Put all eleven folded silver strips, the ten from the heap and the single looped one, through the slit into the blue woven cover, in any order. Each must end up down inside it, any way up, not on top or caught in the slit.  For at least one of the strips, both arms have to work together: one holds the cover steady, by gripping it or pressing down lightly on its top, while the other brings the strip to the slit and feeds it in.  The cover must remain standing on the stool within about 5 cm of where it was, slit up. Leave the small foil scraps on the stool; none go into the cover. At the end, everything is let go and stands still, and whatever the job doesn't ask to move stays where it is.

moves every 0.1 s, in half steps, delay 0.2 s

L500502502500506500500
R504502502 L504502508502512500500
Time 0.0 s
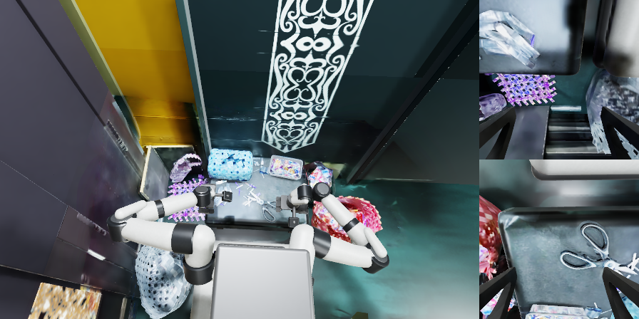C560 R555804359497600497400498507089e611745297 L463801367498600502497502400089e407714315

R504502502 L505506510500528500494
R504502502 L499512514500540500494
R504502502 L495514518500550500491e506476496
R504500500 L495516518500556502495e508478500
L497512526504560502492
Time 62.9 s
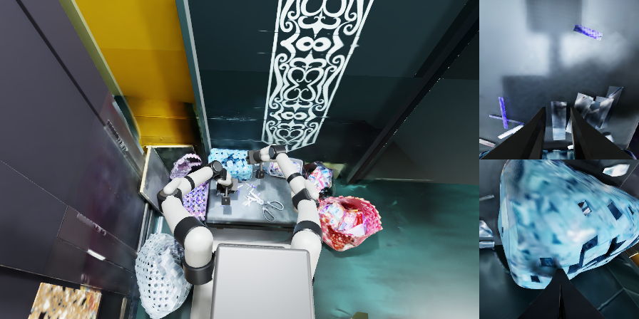C560 R507810432444577530418455464000e560744347 L484834396499600500400499506025e436735345

L500508500500500500495
L498506498500500500495
L498506498500500500494
L498506496500498500494
L498506496498498500494
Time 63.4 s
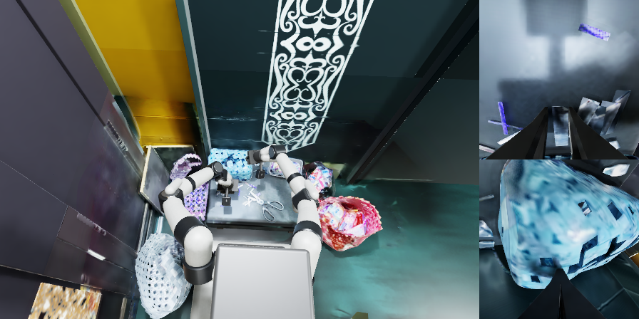C560 R507810432444577530418455464000e560744347 L484836396500600500400500506021e437737346

L498506496498500500494
L500506496500500500494
L500506496500498500495
L500504496498498500495
L500488498500498500507
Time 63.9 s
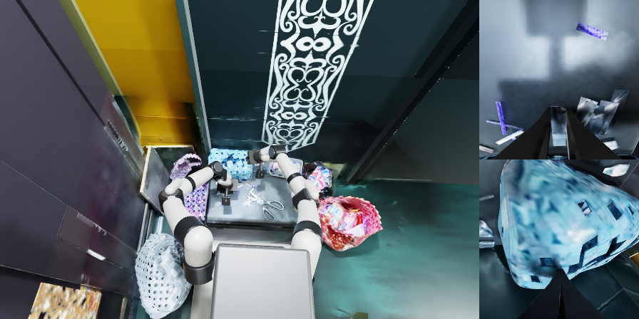C560 R507810432444577530418455464000e560744347 L484836396500600500400499506015e437736346

L500474496
L500446500
L490430505
L490440505
L492460502
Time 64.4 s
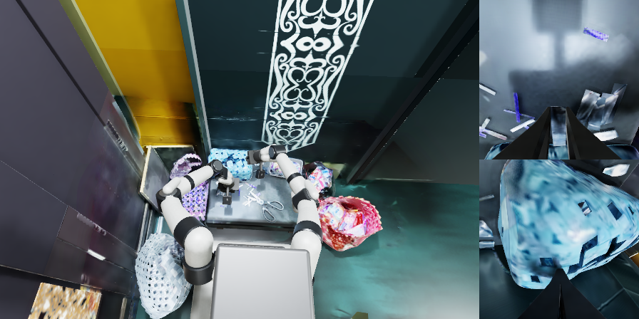C560 R507810432444577530418455464000e560744347 L486829396502600500400502506015e435734345

L492484496
L494496494
L494500496
L496500496
L496500496
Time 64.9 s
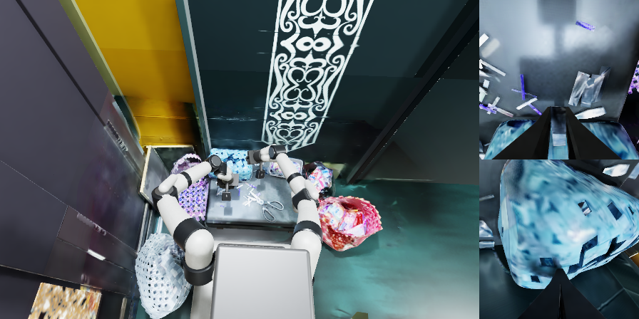C560 R507810432444577530418455464000e560744347 L485822397501600501400501505015e433728344

L496500496
L498500496
hold
hold
hold
hold
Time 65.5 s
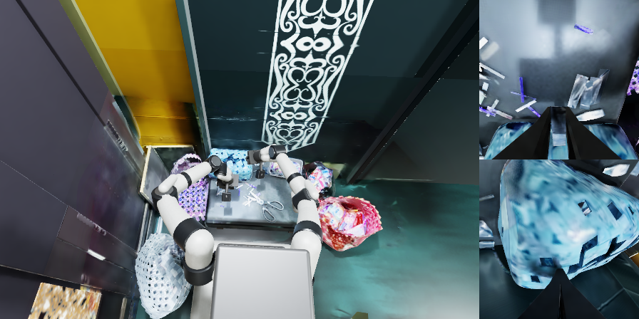C560 R507810432444577530418455464000e560744347 L485822396500600500400500505015e432728344

hold
L500492504506500500500
L500484508512500499500
L497468522526498499500
L496458530536498500500
L496452534542498500500
L496452538546496497500
L494456538546496497500
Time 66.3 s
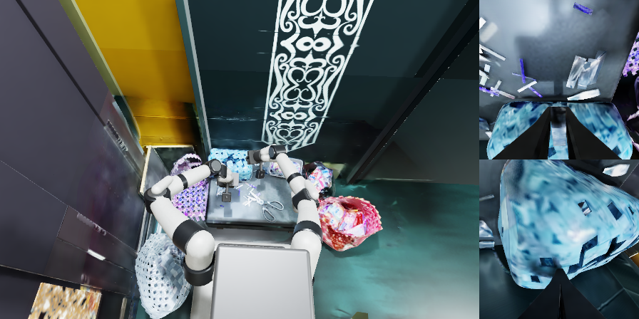C560 R507810432444577530418455464000e560744347 L485815399500598520400499505015e427723340

L494460538546498499500
L498464540544498499500
L500468542544498497500
L501472544546498497500
L500480538544498497500
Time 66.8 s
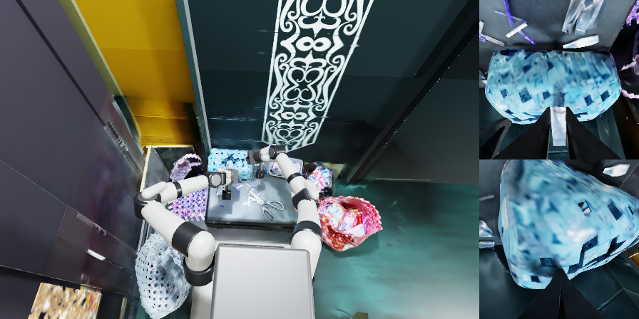C560 R507810432444577530418455464000e560744347 L484804410499582557400498501015e421720335

L500488538542500498500
L500490542544498497500
L499496546544498499500
L503502544542498500500
L504506540540498498500
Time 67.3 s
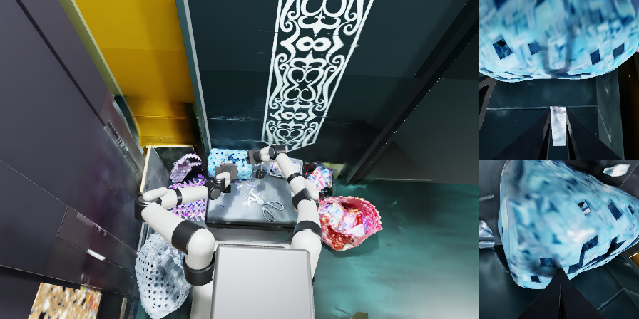C560 R507810432444577530418455464000e560744347 L483798421498552586400499499015e421725334

L506508538536498498500
L505520526526500499500
L507524518518500499500
L507524510510500499500
L506522504
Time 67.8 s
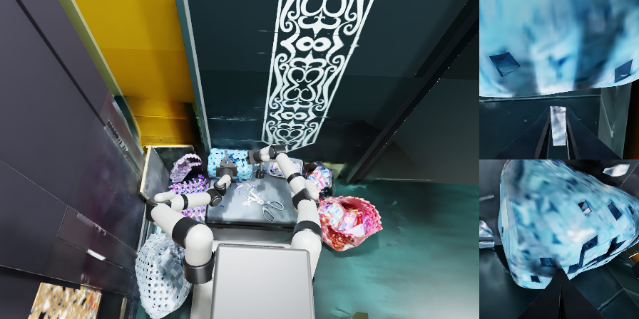C560 R507810432444577530418455464000e560744347 L482801430497524597400499497015e426738337

L506510502e512504507
L504500504e510496507
L504492506
L502494504
hold
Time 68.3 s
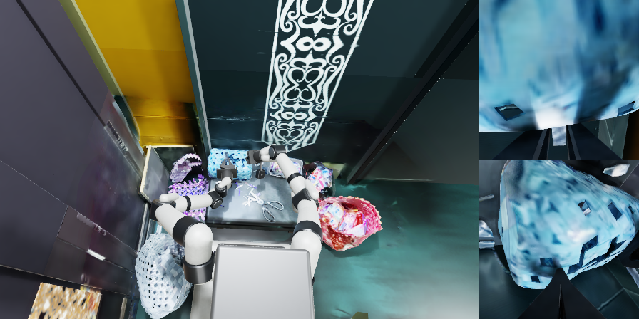C560 R507810432444577530418455464000e560744347 L483805430497522598400500497015e429742338

hold
L502500500500500500514
L502500500500500500511
L502500500500500500507
hold
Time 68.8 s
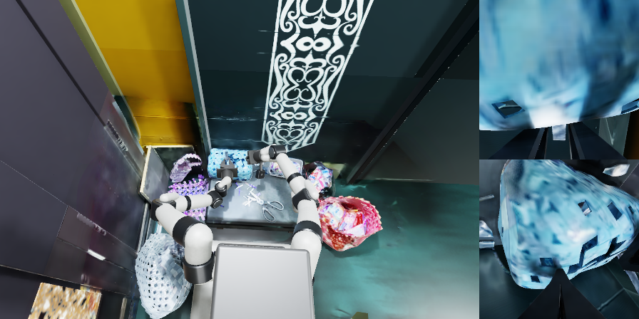C560 R507810432444577530418455464000e560744347 L483804431497521598400500497022e429741339

hold
hold
hold
hold
L497500486490502501500
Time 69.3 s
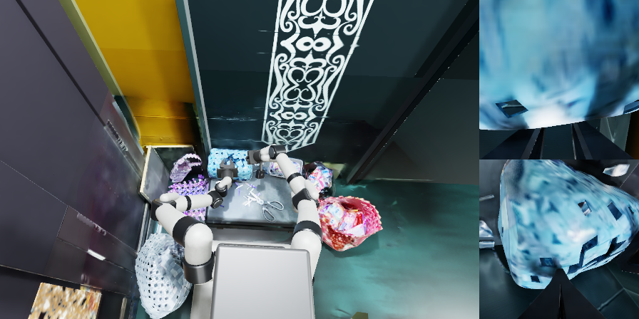C560 R507810432444577530418455464000e560744347 L483804431497521598400500497026e428740338

L496498472480504501500
L495492450464510506495
L488492437452512509495
L484494435446512509493
L484498439442512507500
L489508443440514507493
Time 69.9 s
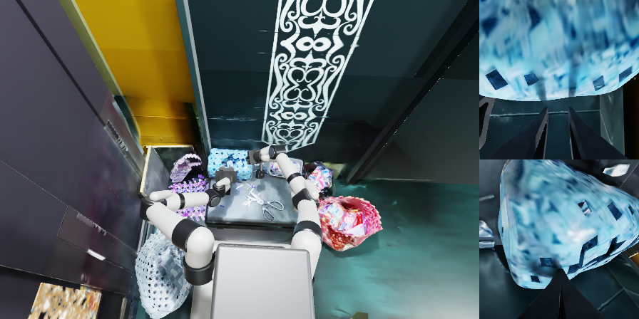C560 R507810432444577530418455464000e560744347 L483805419501549587400497502020e423729335

L493512450442514507495
L496516462444514505494
L494528466442514505500
L500540472442514505500
L507546474442514505500
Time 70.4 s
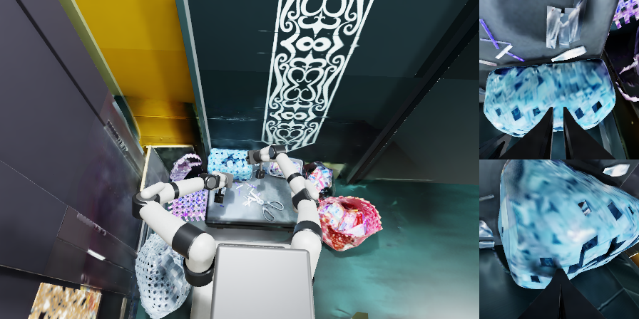C560 R507810432444577530418455464000e560744347 L478811405503588548401494516009e423717334

L511546481448512505500
L513550481452512503500
L515554485470508500493
L515556489486504499493
L513548489492502496500
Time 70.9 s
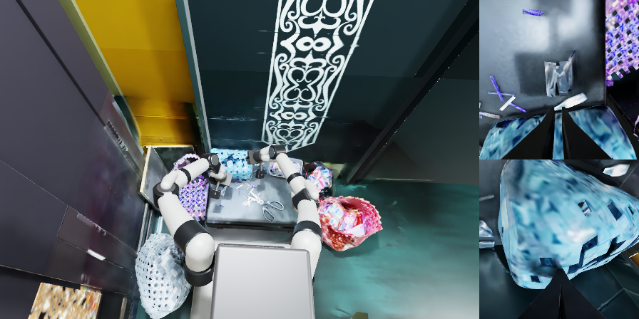C560 R507810432444577530418455464000e560744347 L477822401499600505404498526004e436723345

L502536494
L504516496
L506504498
L504498500
hold
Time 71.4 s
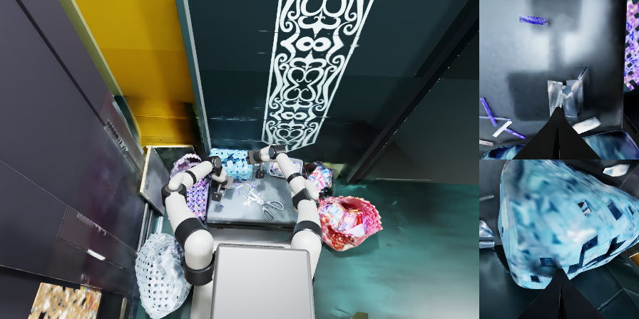C560 R507810432444577530418455464000e560744347 L478831399499600500404499527000e440730348

hold
hold
hold
hold
L502512500500502500507
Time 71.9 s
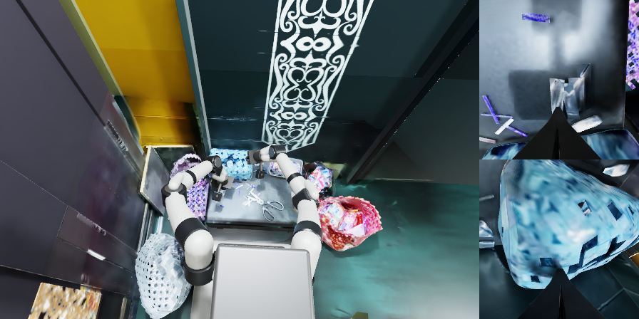C560 R507810432444577530418455464000e560744347 L478831400500600500404500528000e440731348

L502522500
L504524498
L506518498
L502512502
L500510504
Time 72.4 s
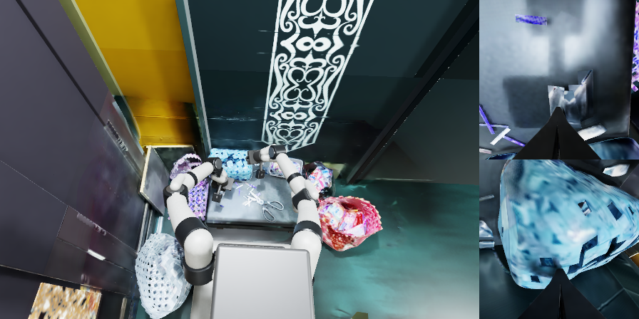C560 R507810432444577530418455464000e560744347 L478834399500600500404500529000e441733348

L508508500
L514506495
L520506491
L522506493
L516498495
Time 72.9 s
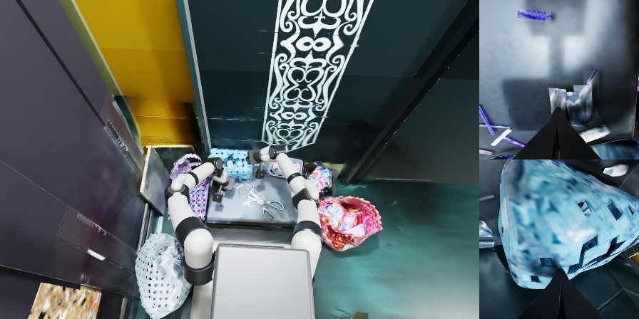C560 R507810432444577530418455464000e560744347 L479835400500600500404500528000e442734348

L508490498
L502492500502500502526
L500496502502500502526
L496500502502498502517
L496502500
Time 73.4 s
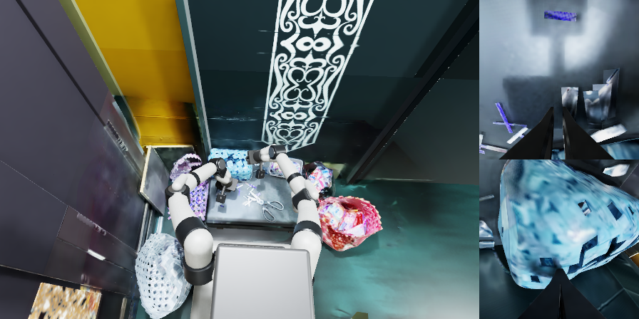C560 R507810432444577530418455464000e560744347 L483834398501600500404501529016e443733348

L496500500
hold
hold
L498504502
L498508502
